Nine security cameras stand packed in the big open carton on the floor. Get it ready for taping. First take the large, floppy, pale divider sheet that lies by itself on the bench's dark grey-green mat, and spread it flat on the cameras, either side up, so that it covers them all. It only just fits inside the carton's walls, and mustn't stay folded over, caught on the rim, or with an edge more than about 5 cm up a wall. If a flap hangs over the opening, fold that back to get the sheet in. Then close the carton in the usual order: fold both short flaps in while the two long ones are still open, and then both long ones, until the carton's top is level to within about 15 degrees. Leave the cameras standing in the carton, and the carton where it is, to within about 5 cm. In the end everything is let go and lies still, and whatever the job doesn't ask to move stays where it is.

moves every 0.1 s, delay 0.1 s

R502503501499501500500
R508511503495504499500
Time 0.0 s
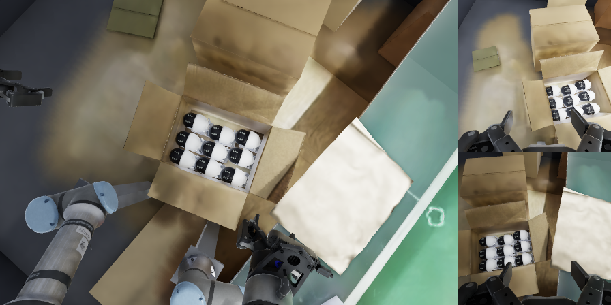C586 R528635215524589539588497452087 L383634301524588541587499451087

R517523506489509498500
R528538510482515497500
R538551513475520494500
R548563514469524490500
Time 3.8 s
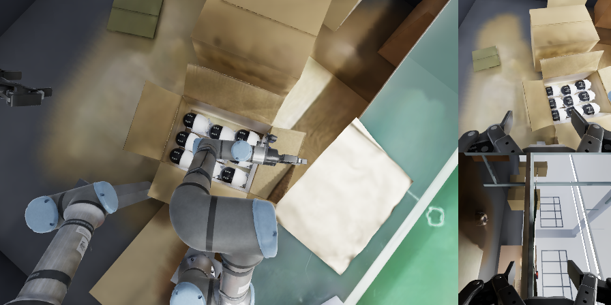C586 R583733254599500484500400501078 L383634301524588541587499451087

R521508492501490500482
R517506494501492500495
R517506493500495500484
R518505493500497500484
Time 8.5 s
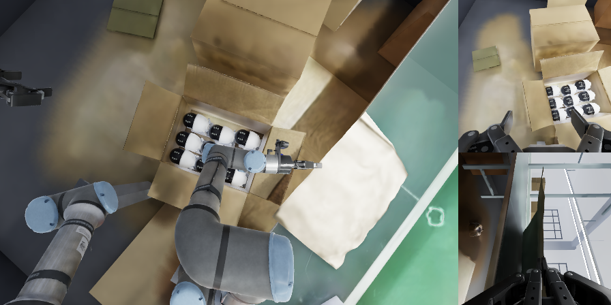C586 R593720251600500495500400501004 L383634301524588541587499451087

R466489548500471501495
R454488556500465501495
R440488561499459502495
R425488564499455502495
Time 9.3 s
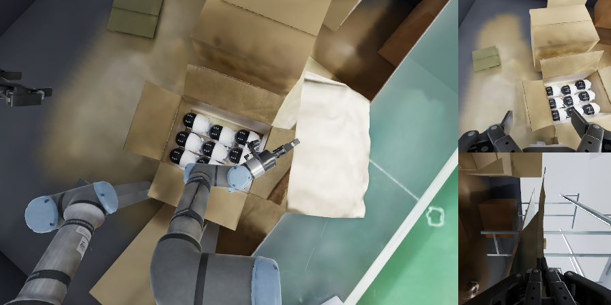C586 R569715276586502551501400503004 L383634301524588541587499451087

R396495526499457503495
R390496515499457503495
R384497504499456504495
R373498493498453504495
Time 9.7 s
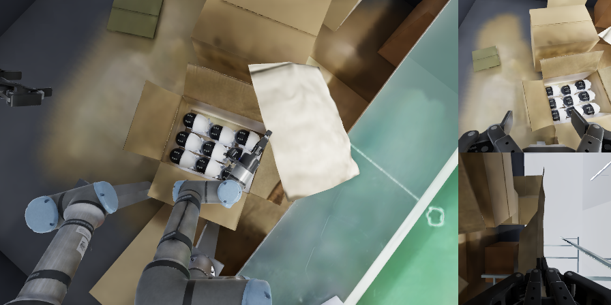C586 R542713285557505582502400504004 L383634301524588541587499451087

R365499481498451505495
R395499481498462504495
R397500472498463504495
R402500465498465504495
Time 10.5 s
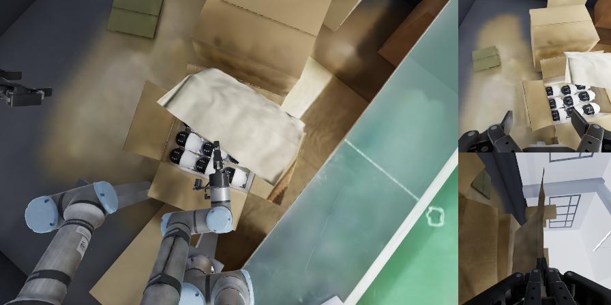C586 R486713273490510599504401511004 L383634301524588541587499451087

R451500468499481502495
R469500479499488501495
R482500488500493501495
R491500494500496501495
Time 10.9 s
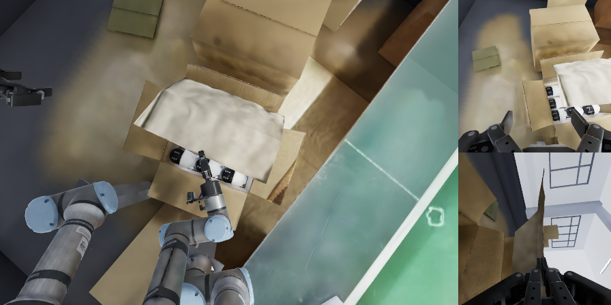C586 R473713265472511596504401512004 L383634301524588541587499451087

R495500497
R498499499
hold
hold
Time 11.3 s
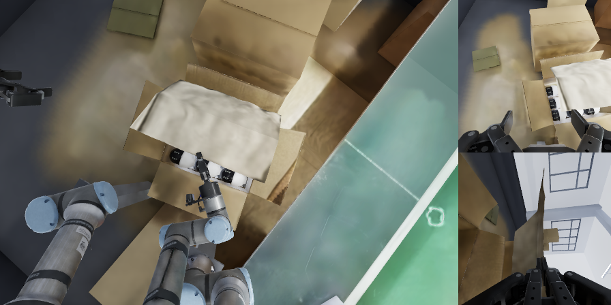C586 R471713264470511595504401513004 L383634301524588541587499451087

hold
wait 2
R499506500
R498512499498500500495
R497518497
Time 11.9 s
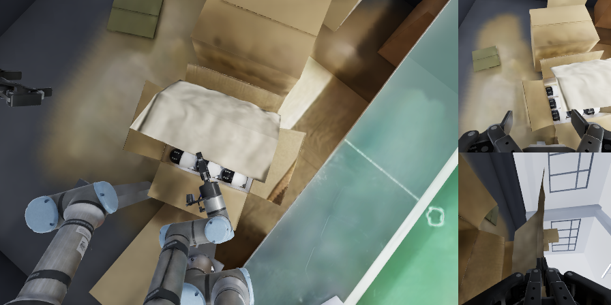C586 R471713264470510595505401512004 L383634301524588541587499451087

R497520496
R497522496497500501495
R497523496497500501495
R497524496497500501495
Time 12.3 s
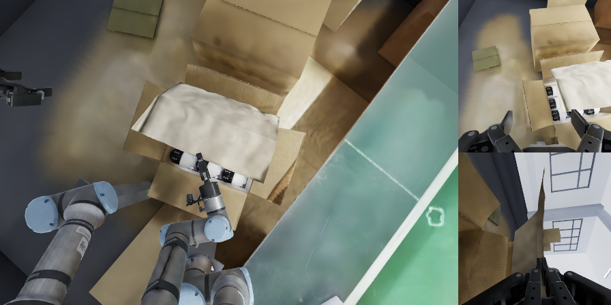C586 R471717263470512595505401514004 L383634301524588541587499451087

R497525495497500501495
R497525495497500501495
R496525495497500501495
R496525495497500501495
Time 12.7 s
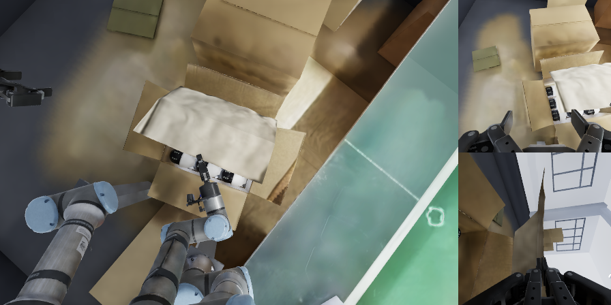C586 R470722262470514594506402516004 L383634301524588541587499451087

R497520496
R497520496497500501495
R497521496
R497523496497500501495
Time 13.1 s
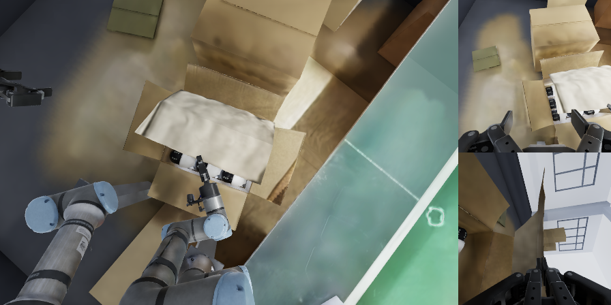C586 R469728261469516594507402519004 L383634301524588541587499451087

R497524496497500501495
R497525496497500501495
R497525495497499501495
R497525495497499501495
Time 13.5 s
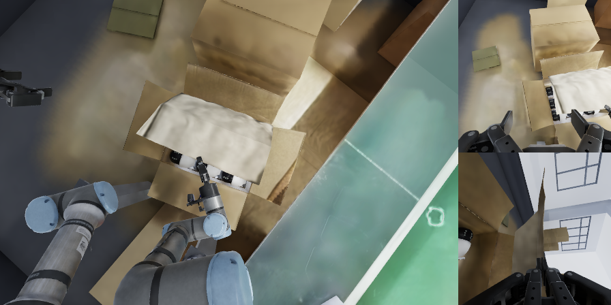C586 R469734261469518594508403521004 L383634301524588541587499451087

R497522495
R497522496497500501495
R496522496
R496523497497500501495
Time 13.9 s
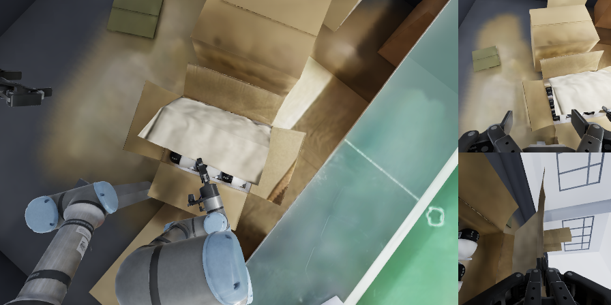C586 R468738260469519593508403523004 L383634301524588541587499451087

R497524496
R497525496497500501495
R497525496497500501495
R497525496497500501495
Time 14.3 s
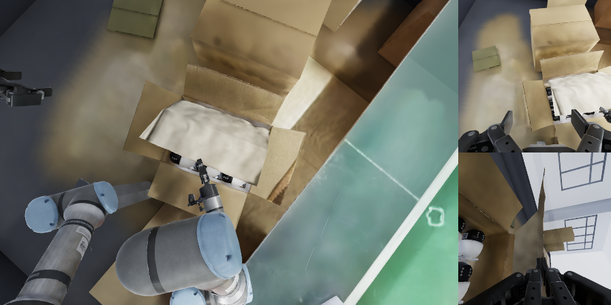C586 R467745259469521593509404525004 L383634301524588541587499451087

R497523497
R497523497497499500495
R497523497
R497524497497499501495
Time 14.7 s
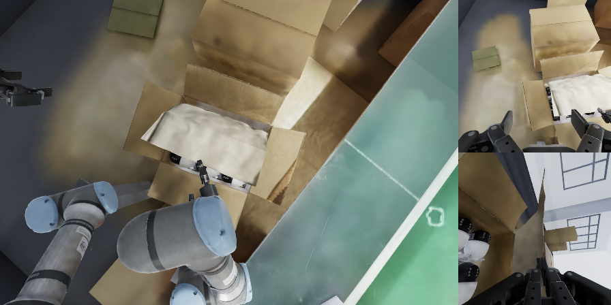C586 R467750258468523592510404527004 L383634301524588541587499451087

R497524497
R498525497
R498525497498500501495
R498525498
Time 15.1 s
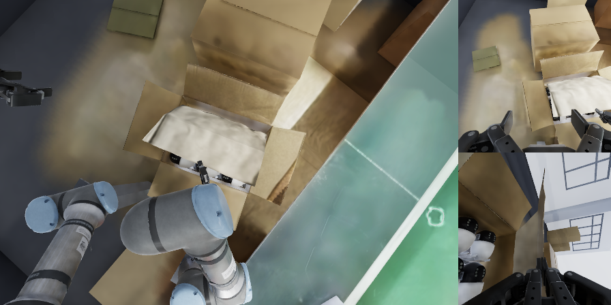C586 R466755257468525591510405529004 L383634301524588541587499451087

R498522498498500501495
R498523498
R498523498497500501495
R499524498
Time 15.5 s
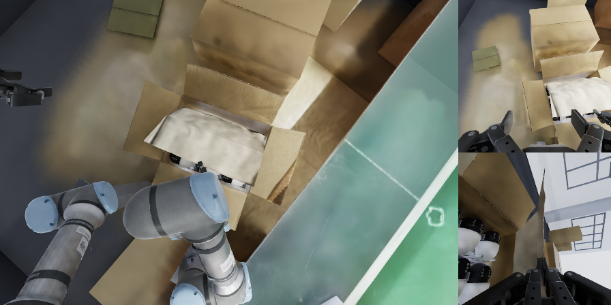C586 R466762257467526591511405531004 L383634301524588541587499451087

R499525499
R499525499498500500495
R499525499498500500495
R499525499
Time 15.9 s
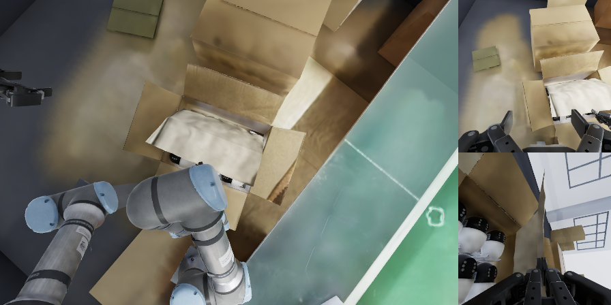C586 R466767256467527591512406532004 L383634301524588541587499451087

R499523499498500501495
R499523499497500501495
R499523498497500501495
R499524498497500501495
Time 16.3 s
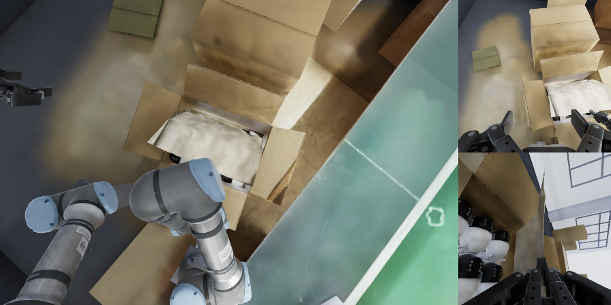C586 R466773256467529590512407534004 L383634301524588541587499451087

R499525498497500501495
R499525498497500501495
R499525498497500501495
R499525498496500501495
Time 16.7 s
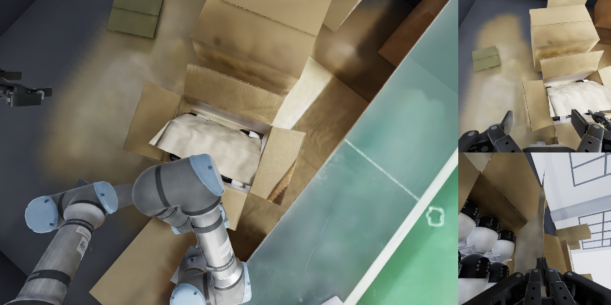C586 R465779256467531589513408536004 L383634301524588541587499451087

R499523498497500501495
R499523498496500501495
R500524498495500502495
R500525498493500502495
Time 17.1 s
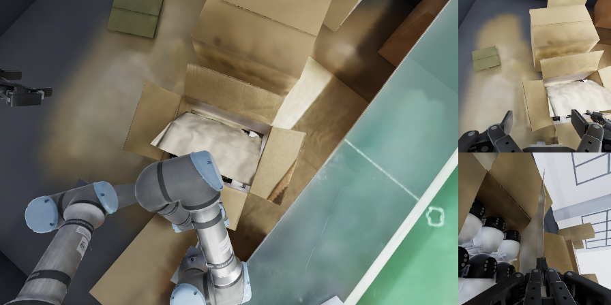C586 R465784255467533589514409539004 L383634301524588541587499451087

R500526498493500502495
R500526498492500502495
R500526498492500503495
R500526498492500503495
